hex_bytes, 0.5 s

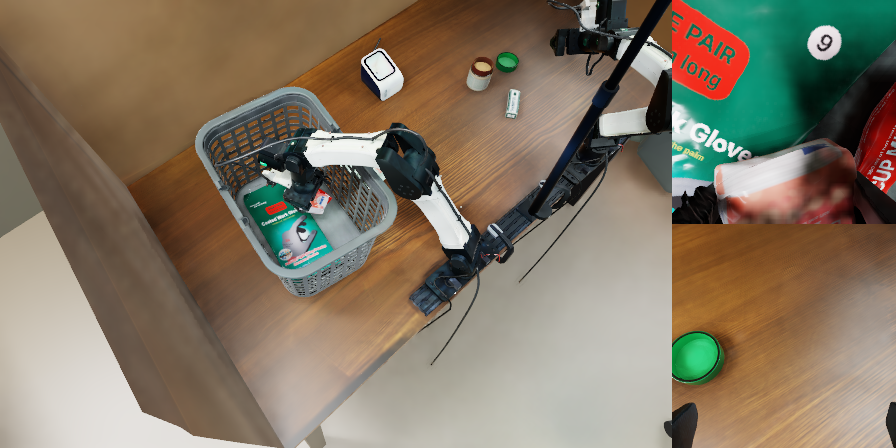R 646 1036 1117, -9 66 74, 99 0 12, 100. L -88 1139 664, -3 100 7, 42 -5 90, 54. Camera 1194, -1 89 46, 100 1 0

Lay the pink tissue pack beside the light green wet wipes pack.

80080080080080080000083A76C49B7DA91583481D
